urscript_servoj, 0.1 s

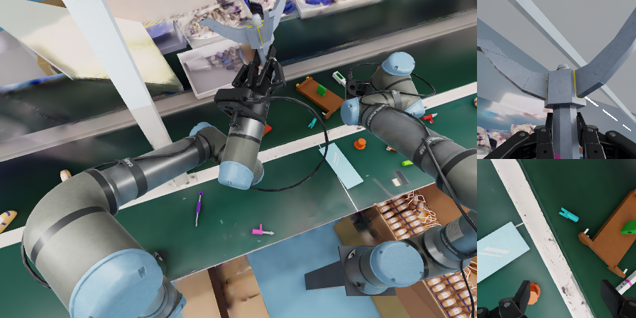R joints -78 -98 -112 -49 90 288, 563 -398 157, 20 7 -98, 97 -11 20, 88. L joints -131 -98 -113 50 115 -20, 431 -20 569, 91 -25 33, -38 -81 45, 32. Camera -80 39 1008, 46 1 -89, -1 -100 -2
servoj([-1.3618, -1.7056, -1.9588, -0.8544, 1.5792, 5.0278]) # right
rq_move(0) # right
servoj([-2.2905, -1.7138, -1.9684, 0.8774, 2.0053, -0.3489]) # left
rq_move(163) # left

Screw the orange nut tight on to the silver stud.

servoj([-1.4355, -1.7718, -1.9989, -0.8862, 1.5652, 5.1324]) # right
rq_move(255) # left
